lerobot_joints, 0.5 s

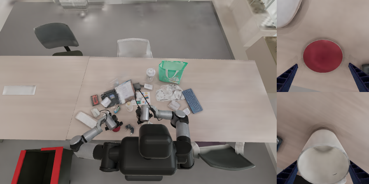R joints -64 -23 64 -104 -59 100 -33, 256 -11 98, 0 0 -100, 50 -87 0, 88. L joints -10 66 -35 -126 51 80 19, 200 280 35, 0 0 -100, 34 -94 0, 102. Camera 66 55 1358, 36 0 -93, 0 -100 0
{"right_j1.pos": -63.5, "right_j2.pos": -22.8, "right_j3.pos": 63.6, "right_j4.pos": -103.8, "right_j5.pos": -59.5, "right_j6.pos": 100.1, "right_j7.pos": -33.0, "right_grip.pos": 85, "left_j1.pos": -9.6, "left_j2.pos": 66.1, "left_j3.pos": -34.9, "left_j4.pos": -125.8, "left_j5.pos": 51.0, "left_j6.pos": 80.1, "left_j7.pos": 18.9, "left_grip.pos": 99}

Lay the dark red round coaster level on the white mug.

{"right_j1.pos": -63.5, "right_j2.pos": -22.8, "right_j3.pos": 63.6, "right_j4.pos": -103.8, "right_j5.pos": -59.5, "right_j6.pos": 100.1, "right_j7.pos": -33.0, "right_grip.pos": 68, "left_j1.pos": -9.4, "left_j2.pos": 65.0, "left_j3.pos": -35.9, "left_j4.pos": -124.2, "left_j5.pos": 49.6, "left_j6.pos": 79.2, "left_j7.pos": 19.6, "left_grip.pos": 100}
